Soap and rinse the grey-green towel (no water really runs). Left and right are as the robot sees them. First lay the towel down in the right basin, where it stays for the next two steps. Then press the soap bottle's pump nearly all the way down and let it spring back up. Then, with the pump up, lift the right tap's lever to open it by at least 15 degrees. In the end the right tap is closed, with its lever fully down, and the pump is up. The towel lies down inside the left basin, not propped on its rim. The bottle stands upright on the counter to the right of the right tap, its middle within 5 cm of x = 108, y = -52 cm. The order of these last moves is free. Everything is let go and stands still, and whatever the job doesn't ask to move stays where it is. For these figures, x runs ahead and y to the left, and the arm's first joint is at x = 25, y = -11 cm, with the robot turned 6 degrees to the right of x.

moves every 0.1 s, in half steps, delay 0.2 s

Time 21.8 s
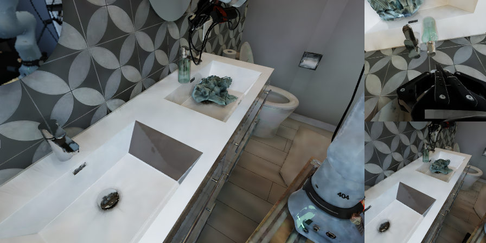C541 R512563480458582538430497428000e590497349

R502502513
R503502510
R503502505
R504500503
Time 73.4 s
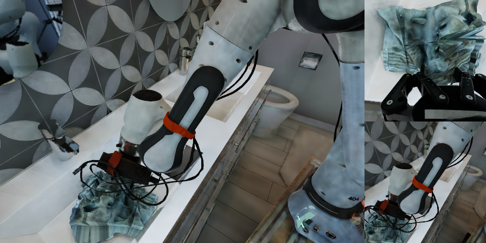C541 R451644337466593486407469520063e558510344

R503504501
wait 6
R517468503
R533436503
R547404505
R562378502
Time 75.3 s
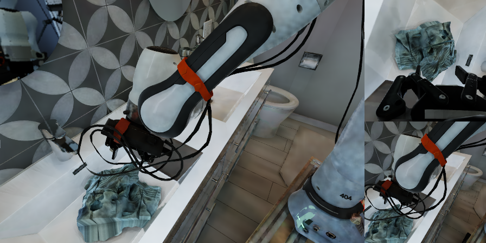C541 R460617338465592484407468520080e579495331

R551430476505500497500
R541470484
R531492486
R522500486
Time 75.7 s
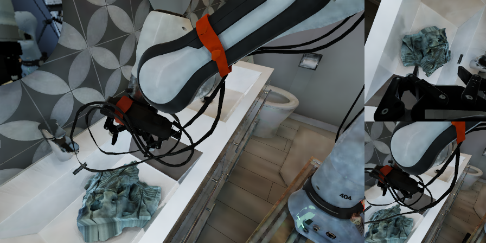C541 R465599335465593486407468519088e591491314

R518498486
R514494488
R509492491
R506492495
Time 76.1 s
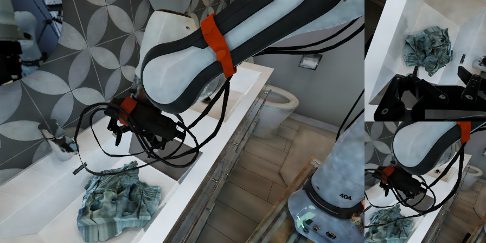C541 R468600335466593486407469519088e593491312

R503496496
hold
hold
R497504499
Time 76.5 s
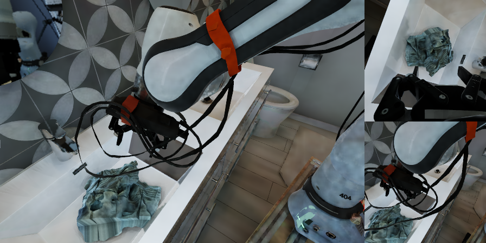C541 R470598334466593486407469519088e595491309

R496502500
R496502500
R495502498
R495502498
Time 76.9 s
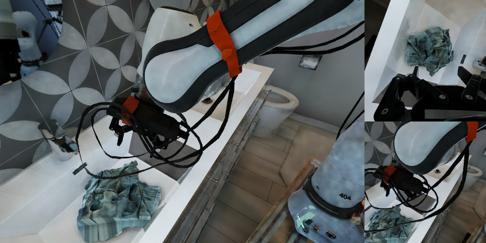C541 R470598334467593486407469519088e595491309

R495502498
R496502500
R496502500
R496502500
R496500500
R496498500
R494498501
R494496501
R494496501
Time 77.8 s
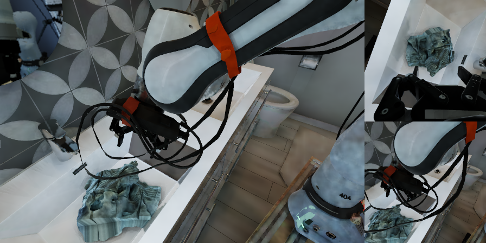C541 R470599333467593486407470519088e594491309

R496498502
hold
hold
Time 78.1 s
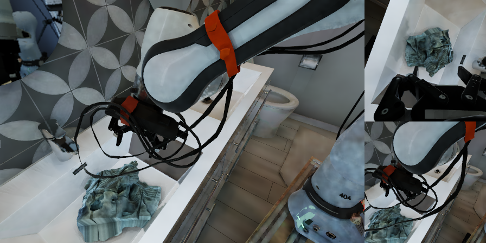C541 R469598333466593486407469519088e594491309

done
